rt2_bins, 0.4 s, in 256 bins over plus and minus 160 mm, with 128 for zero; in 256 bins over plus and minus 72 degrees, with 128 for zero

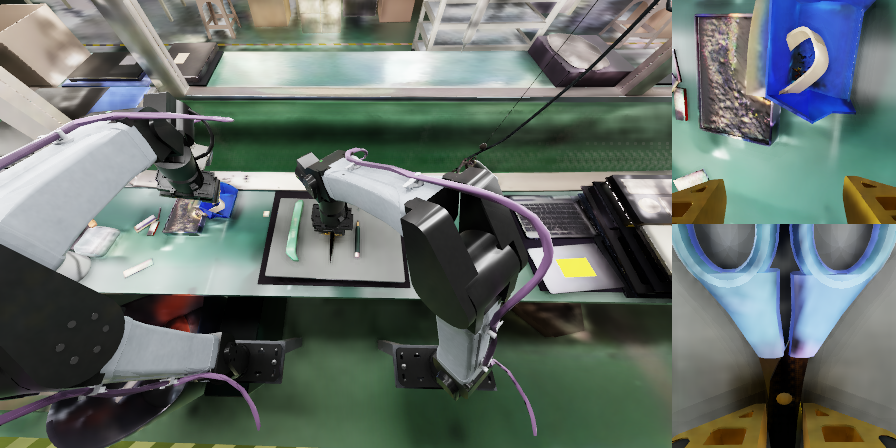R 313 21 37, 0 1 -100, -6 -100 -1, 11. L 351 350 154, 19 40 -89, 9 -91 -39, 50. Camera 68 -3 561, 45 3 -89, 2 -100 -2

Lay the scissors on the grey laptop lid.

0 128 128 128 129 127 128 176 128 128 128 128 128 128 119
